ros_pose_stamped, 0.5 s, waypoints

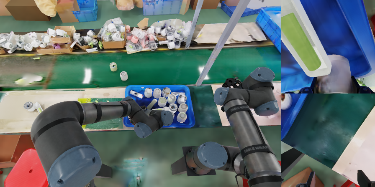R 260 -532 173, 0 0 -100, 51 -86 0, 71. L 285 33 63, 38 59 -71, -84 54 0, 56. Camera -98 -22 975, 51 -1 -86, -5 -100 -2
right_pose: {position: {x: 0.2596, y: -0.5315, z: 0.1727}, orientation: {x: -0.965, y: -0.262, z: -0.001, w: 0.001}}
right_gripper: {position: 0.0708}
left_pose: {position: {x: 0.2853, y: 0.0328, z: 0.0635}, orientation: {x: -0.445, y: 0.811, z: 0.182, w: 0.333}}
left_gripper: {position: 0.0560}

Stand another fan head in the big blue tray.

right_pose: {position: {x: 0.2595, y: -0.5316, z: 0.1727}, orientation: {x: -0.965, y: -0.263, z: -0.001, w: 0.002}}
right_gripper: {position: 0.0710}
left_pose: {position: {x: 0.2856, y: 0.0324, z: 0.0542}, orientation: {x: -0.446, y: 0.810, z: 0.184, w: 0.333}}
left_gripper: {position: 0.0386}
